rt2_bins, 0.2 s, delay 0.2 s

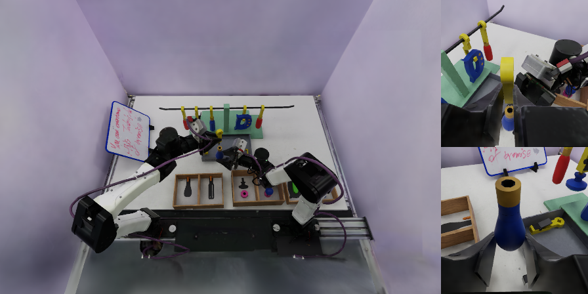R 283 15 129, 34 94 -1, 94 -34 1, 35. L 278 21 285, 43 -90 -3, -90 -43 0, 12. Camera -165 7 950, 52 1 -86, 0 -100 -1

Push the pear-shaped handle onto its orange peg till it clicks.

0 119 121 130 116 150 117 255 134 127 114 157 133 124 255
